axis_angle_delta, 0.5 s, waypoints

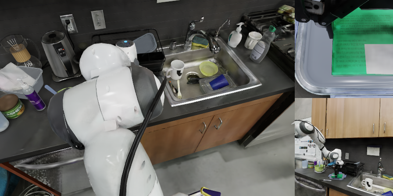R 611 -117 133, 0 0 -100, -96 -29 1, 89. Camera 0 19 927, 57 -21 -79, -34 -94 1

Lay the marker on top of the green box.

position: 0.1 0.0 0.4; rotation: -0.07 -0.96 -0.26 0.4
